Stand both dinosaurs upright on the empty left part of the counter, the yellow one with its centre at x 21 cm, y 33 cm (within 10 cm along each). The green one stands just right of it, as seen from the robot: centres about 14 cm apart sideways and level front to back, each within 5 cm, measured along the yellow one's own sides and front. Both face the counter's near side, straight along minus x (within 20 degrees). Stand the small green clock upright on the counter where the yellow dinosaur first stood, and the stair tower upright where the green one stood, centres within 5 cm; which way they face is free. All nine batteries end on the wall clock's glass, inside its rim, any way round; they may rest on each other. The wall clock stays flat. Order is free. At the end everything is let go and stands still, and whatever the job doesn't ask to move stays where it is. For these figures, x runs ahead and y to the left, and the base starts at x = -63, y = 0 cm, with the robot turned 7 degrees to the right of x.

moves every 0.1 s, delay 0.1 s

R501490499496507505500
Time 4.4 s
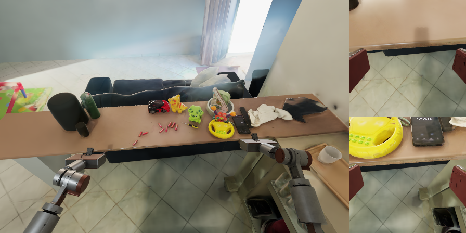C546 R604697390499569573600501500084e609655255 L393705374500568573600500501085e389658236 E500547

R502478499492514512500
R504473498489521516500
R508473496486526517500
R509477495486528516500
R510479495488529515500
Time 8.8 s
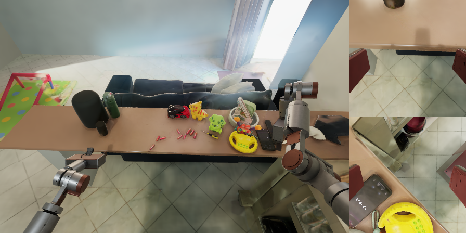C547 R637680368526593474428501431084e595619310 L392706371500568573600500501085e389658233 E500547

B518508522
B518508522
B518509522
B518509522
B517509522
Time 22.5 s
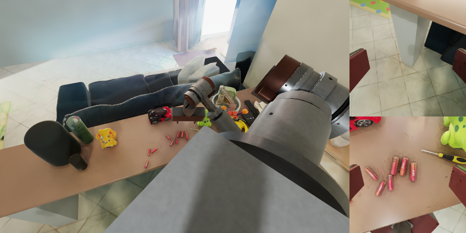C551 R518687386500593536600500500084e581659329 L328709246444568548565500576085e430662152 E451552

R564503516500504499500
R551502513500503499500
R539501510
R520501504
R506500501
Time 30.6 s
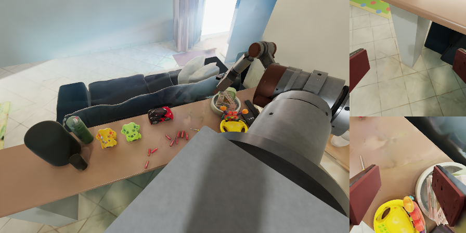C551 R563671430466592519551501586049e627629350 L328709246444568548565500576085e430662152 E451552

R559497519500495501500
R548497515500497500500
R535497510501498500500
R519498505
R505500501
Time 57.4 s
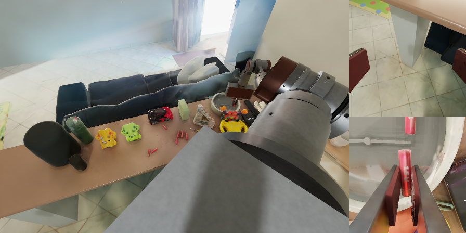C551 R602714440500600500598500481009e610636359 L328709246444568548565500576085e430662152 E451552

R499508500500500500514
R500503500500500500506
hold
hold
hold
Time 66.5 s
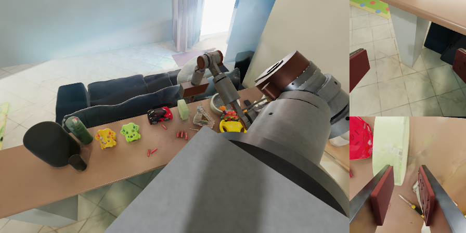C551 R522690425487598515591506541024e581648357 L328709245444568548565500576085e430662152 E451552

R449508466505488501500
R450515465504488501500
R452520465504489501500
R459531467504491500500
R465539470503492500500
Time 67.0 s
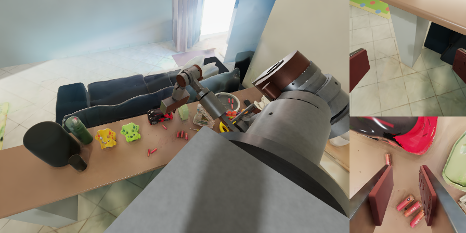C551 R495698407482596520580503560024e572654348 L328709245444568548565500576085e430662152 E451552

R479538480502494500500
R492533492502496500500
R498518497
R499504498
hold
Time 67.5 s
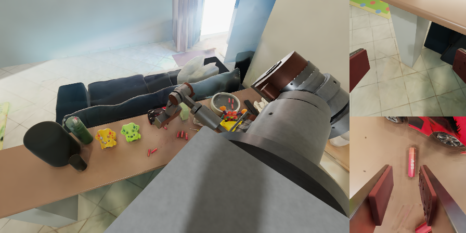C551 R488713399480596522575500567024e570657340 L328709245444568548565500576085e430662152 E451552

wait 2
R501515505500501500500
R502531510499503500500
R500529507
R496520504
R497510502500500500476
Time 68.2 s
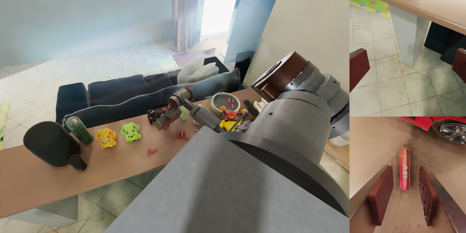C551 R488724403481596522576501564024e569657339 L328709245444568548565500576085e430662152 E451552

R499503501500500500476
R500501500500500500491
R500500500500500500492
R500500500500500500492
hold
R500483500
R501466500500501500492
R507452506500505500492
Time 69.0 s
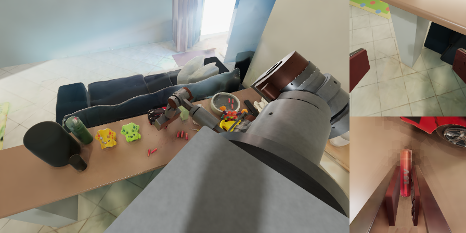C551 R487721403481596522576500565009e569657340 L328709245444568548565500576085e430662152 E451552

R514443511500508500492
R526447519499509500492
R536454524499511499492
R546466528500512499492
R551477529500512500492
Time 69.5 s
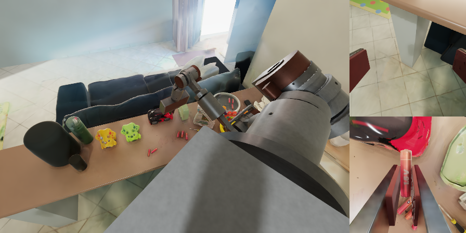C551 R500695411485596524586501552009e572653348 L328709245444568548565500576085e430662152 E451552

R556487528499514499492
R560493528499514499492
R559500526500514500492
R560505524500515500492
R562509522500515499492
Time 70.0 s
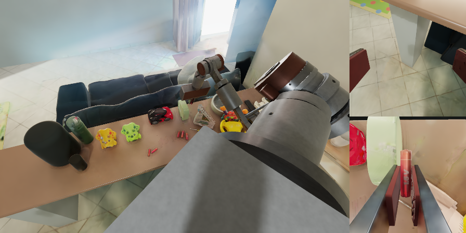C551 R530690426492596526596501528009e587649352 L328709245444568548565500576085e430662152 E451552

R561511520500514499492
R562514518501514500492
R561516517501514500492
R561519514501513499492
R561520513501512500492
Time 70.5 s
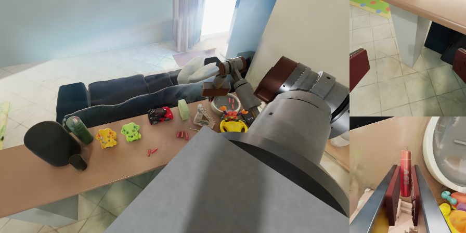C551 R563697437499596528600500502009e601646347 L328709245444568548565500576085e430662152 E451552

R561524510501511500492
R560526508501510500492e515497487
R551528505500508500492e510499488
R541528503500506500492
R523523501500503500492
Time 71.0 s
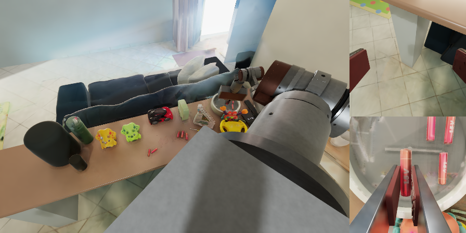C551 R592710442504596529599501483009e610645341 L328709246444568548565500576085e430662152 E451552

R505517500
R500509500500500500514
R500502500500500500506
hold
hold
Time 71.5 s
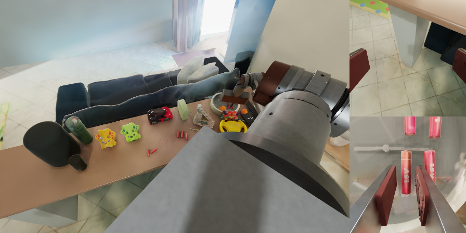C551 R596717442505596529598501481017e611645340 L328709245444568548565500576085e430662152 E451552

hold
hold
R499483499500498499500
R499466499500496499500
R492452493499490497500
R486445485497485496500
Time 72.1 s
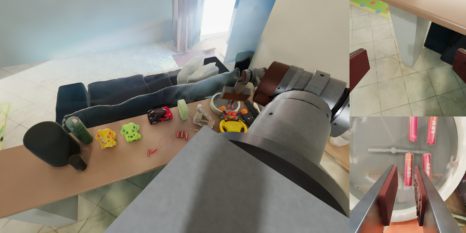C551 R595707441505596529599499487015e613643341 L328709246444568548565500576085e430662152 E451552

R475451476497482495500
R466460468497480495500
R458472461496477495500
R454481460496475494500
R450491460495473494506
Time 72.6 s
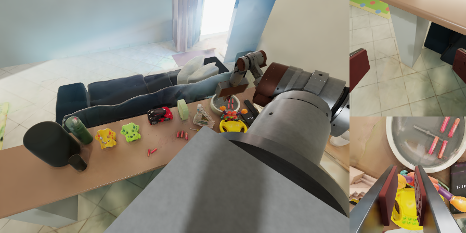C551 R577686425504597524596490525015e619638344 L328709246444568548565500576085e430662152 E451552

R450495462495473495506
R449500462496472495500
R448505463496471495500
R446507464495470496505
R445509465495469496505
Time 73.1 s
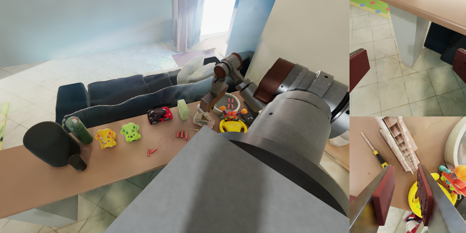C551 R553685406503598517572486568021e613640350 L328709245444568548565500576085e430662152 E451552

R444511466495469497500
R444512468496470497500
R444515468496471498505
R444516469496472498505
R445518470496473498500
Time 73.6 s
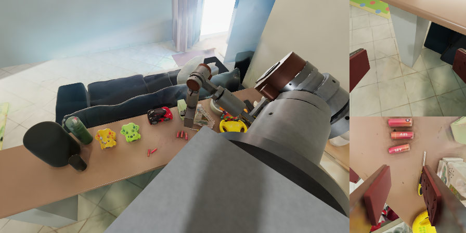C551 R521693385502600509517491598029e591647355 L328709245444568548565500576085e430662152 E451552

R444519471496473499500
R443520473496475500500
R443522474497477500500
R444523476497480500500
R443525477497482500500
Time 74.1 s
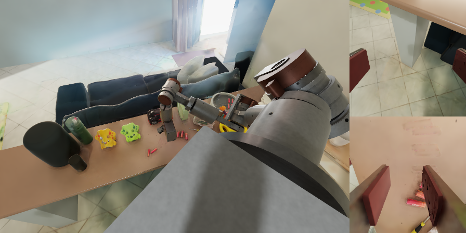C551 R491705370501600502470498595030e569651355 L328709245444568548565500576085e430662152 E451552

R456523483498487501500
R469520488499491501500
R485511494500496500500
R496502498
hold
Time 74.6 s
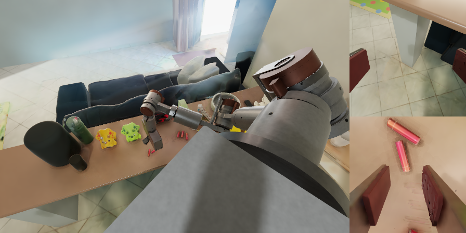C551 R475714364500600500453500588030e554652352 L328709245444568548565500576085e430662152 E451552

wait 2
R499516497
R499531494499500500500
R500529495
R500521498
R500510499500500500470
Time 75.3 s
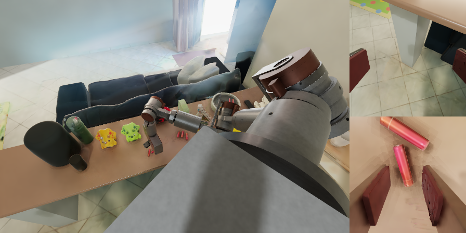C551 R475723363500600500453501588030e555653350 L328709245444568548565500576085e430662152 E451552

R501503500500500500470
R500501500500500500489
R500500500500500500492
R500500500500500500492
R500500500500500500492
R501482502500502500492
R502465503500504500492
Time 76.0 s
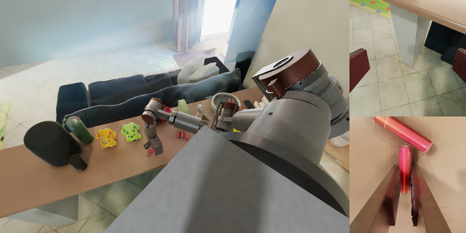C551 R475725362500600500453500588009e555653350 L328709245444568548565500576085e430662152 E451552

R510456520500510500492
R518453534500515500492
R527459545500519500492
R532469547500521500492
R536476549500523500492
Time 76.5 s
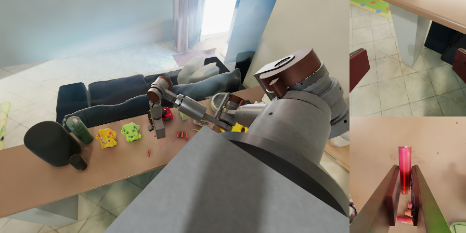C551 R483703378500600500477500597009e559649357 L328709245444568548565500576085e430662152 E451552

R539480551500524500492
R542485549500526500492
R545487549500528500492
R547490547500528499492
R549492546500529499492
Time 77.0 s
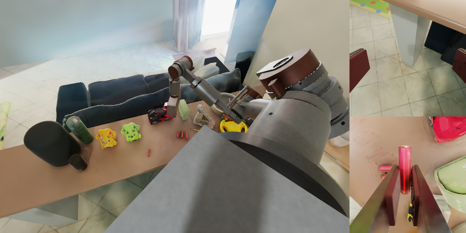C551 R502694402500600500520500598009e570645365 L328709245444568548565500576085e430662152 E451552

R551495544500530500492
R551496542501530500492
R553498541501530500492
R555501539500530500492
R556503536500529500492
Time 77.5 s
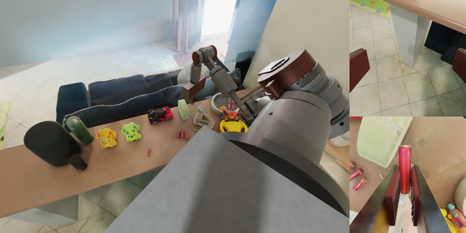C551 R532692427500600500574500568009e583640369 L328709245444568548565500576085e430662152 E451552

R556504535500529500492
R557507532500527500492
R558508531500526500492
R559512527499525500492
R559515525500523500492
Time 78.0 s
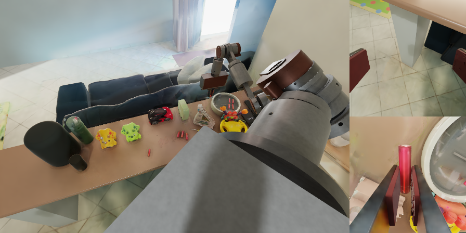C551 R563696445500600500598500521009e594634371 L328709245444568548565500576085e430662152 E451552

R558521522500521499492
R557526519500520500492
R544533514500516500492
R531540508500512500492
R515531503500507500492
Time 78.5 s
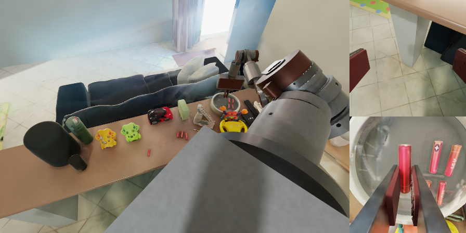C551 R591710455500600500599500486009e599629374 L328709245444568548565500576085e430662152 E451552

R502518501
R499509500500500500514
R500503500500500500506
hold
hold
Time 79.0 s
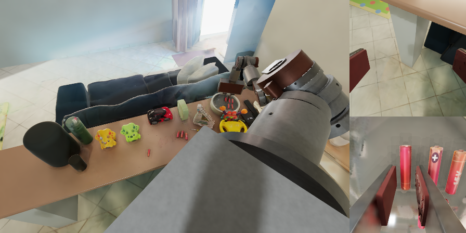C551 R593717456500600500598500481017e598629375 L328709245444568548565500576085e430662152 E451552

hold
hold
R497484499
R494467499
R476462493500498500500
R458463487500497500500
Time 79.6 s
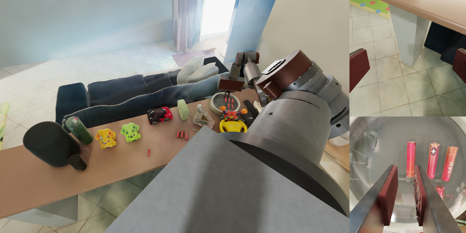C551 R590708456500600501598500482015e598629374 L328709245444568548565500576085e430662152 E451552

R448472482499496500500
R445479479499496500500
R443484475500496501500
R442486474501495501500
R443489471500495500505
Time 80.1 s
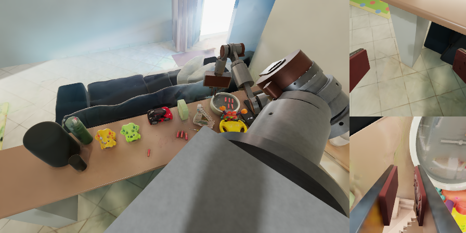C551 R565696447500600501599500488015e592635371 L328709245444568548565500576085e430662152 E451552

R444492470499495500505
R444494468500495500505
R445495467500495500500
R445496464500495500500
R447497463500495500500
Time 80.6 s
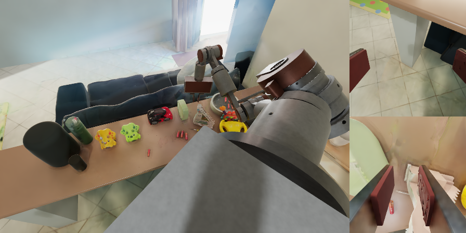C551 R532691428500600500600500498023e576643365 L328709245444568548565500576085e430662152 E451552

R447499460500494500505
R448500459500494501505
R450502458499495501500
R451503457499495500500
R452505455500494500505
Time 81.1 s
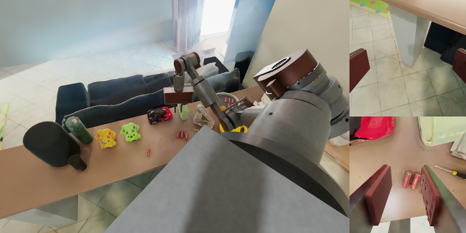C551 R505692406500600500600500508027e560649356 L328709245444568548565500576085e430662152 E451552

R454506453500494500505
R455509452500495500500
R456510451500496500500
R460513451500496500500
R461517449500496501500
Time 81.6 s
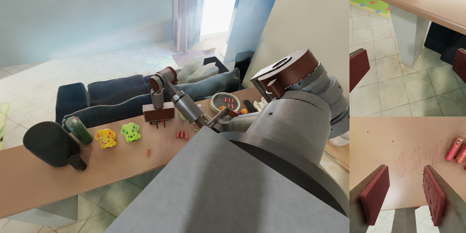C551 R482696381500600500599500517032e545653343 L328709245444568548565500576085e430662152 E451552

R467524451499496500500
R470529453499496500500
R480529468
R490530481
R496517492
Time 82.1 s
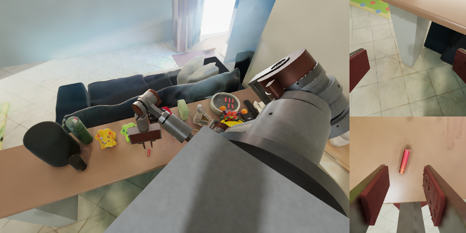C551 R467710359500600499597501522032e539656328 L328709245444568548565500576085e430662152 E451552

R499503497
hold
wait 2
R500518501
R499535501501502500500
R500532500
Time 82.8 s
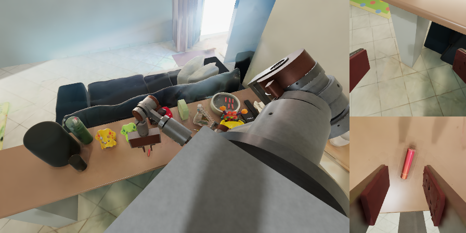C551 R466718358499600500598501521032e539657326 L328709245444568548565500576085e430662152 E451552

R500523500
R500512500500500500468
R500503500500500500468
R500500500500500500487
R500500500500500500491
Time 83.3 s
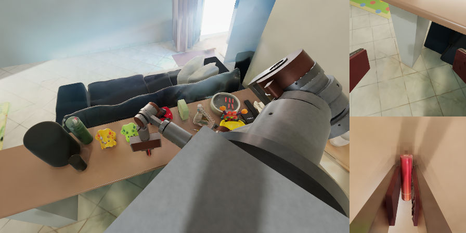C551 R466726358500600500598500520009e541657325 L328709245444568548565500576085e430662152 E451552

R500500500500500500491
R500500500500500500491
R504488501
R509476501
R528473506500501500492
R546473510500502499492
R555474515500503499492
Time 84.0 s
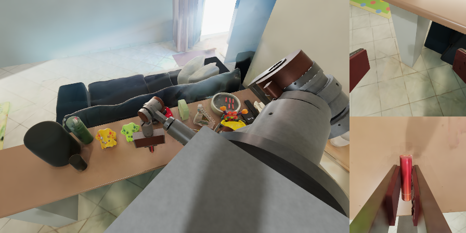C551 R474716360500600501598500519009e546658326 L328709245444568548565500576085e430662152 E451552

R555475517500503500492
R556478520500504500492
R556478522500505499492
R555479523500504499492
R555479526500504500492
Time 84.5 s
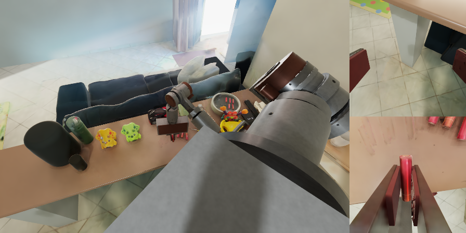C551 R503703370500600500599500512009e566659330 L328709245444568548565500576085e430662152 E451552

R555480528500505500492
R553482529500505500492
R553483532501505500492
R553484533501505499492
R551486534500505499492
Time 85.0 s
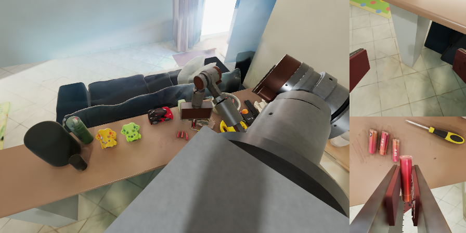C551 R532693386500600501600500504009e585655338 L328709245444568548565500576085e430662152 E451552

R551486537500505500492
R549488539500505500492
R549490541500506500492
R548494542500506500492
R545497542500505500492
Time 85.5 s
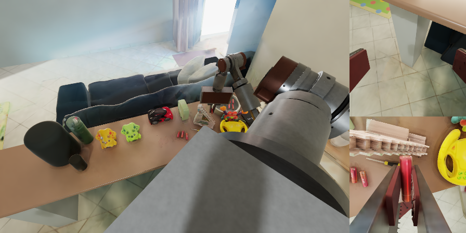C551 R558687407500600500600500494009e599647347 L328709245444568548565500576085e430662152 E451552

R545501546500504500492
R543504547500504500492
R538513546501505500492
R536521545500505500492
R530533540500504500492
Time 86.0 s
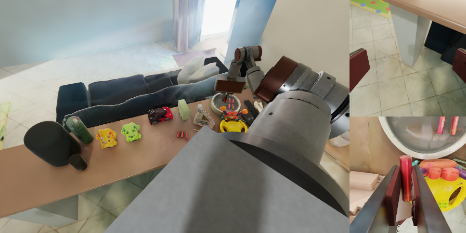C551 R579690429500600501599500487009e606639356 L328709245444568548565500576085e430662152 E451552

R523543535501503500492
R513546521
R506546509499502500492
R501532504
R499519501
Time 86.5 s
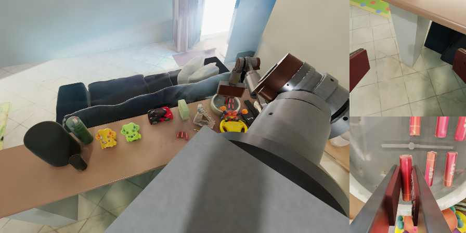C551 R590712444500600501598500482009e602637363 L328709245444568548565500576085e430662152 E451552

R499509500500500500514
R500503500500500500506
hold
hold
hold
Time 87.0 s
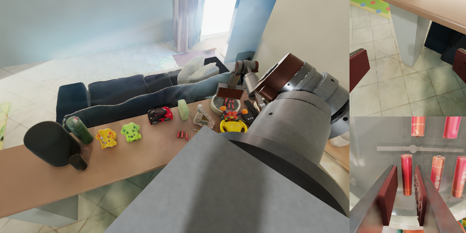C551 R589717444500600500598500481016e601637363 L328709245444568548565500576085e430662152 E451552

hold
R499484499
R499468499500499500500
R496455491500495500500
R492447483500493500500
R484455470500491499500
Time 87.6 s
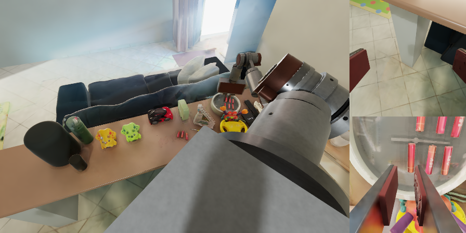C551 R587702442500600500599500487015e604637362 L328709245444568548565500576085e430662152 E451552

R477464461500490499500
R469477454500489500507
R465487454500488500507
R462498453499487500507
R459502455500487500505
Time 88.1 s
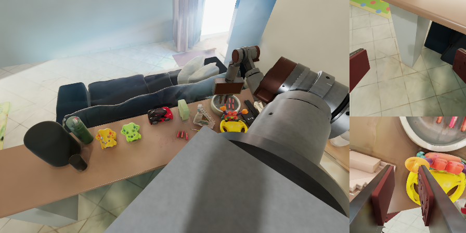C551 R572687420500600501600500507023e607641353 L328709245444568548565500576085e430662152 E451552

R456508456500487500505
R455512458500487500500
R456516462499488500506
R454518463499487500505
R453521467500488500500
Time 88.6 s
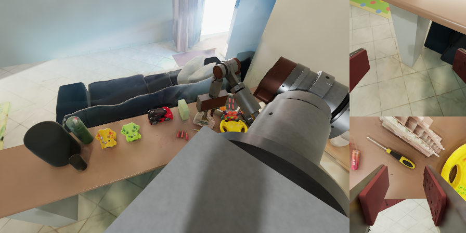C551 R549693398500600500595500531034e600649344 L328709245444568548565500576085e430662152 E451552

R453525469500489500500
R453529473500490500500
R455532476500492500500
R468530484500494501500
R479527491500496501500
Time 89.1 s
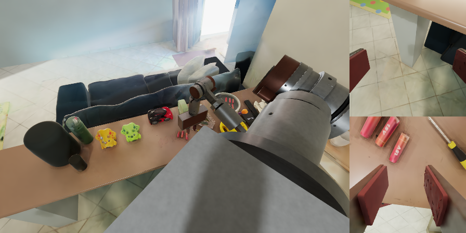C551 R525708383500600500588500548034e588655337 L328709245444568548565500576085e430662152 E451552

R491514496
R498503498
hold
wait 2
R502516501500501500507
R504532502500503500507
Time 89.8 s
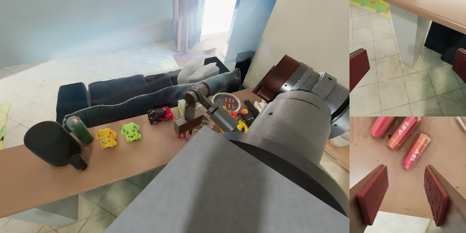C551 R521714381500600500587500550034e585657335 L328709245444568548565500576085e430662152 E451552

R504530501
R501522500
R500511499499500499460
R500503499499500499460
R500500500500500500478
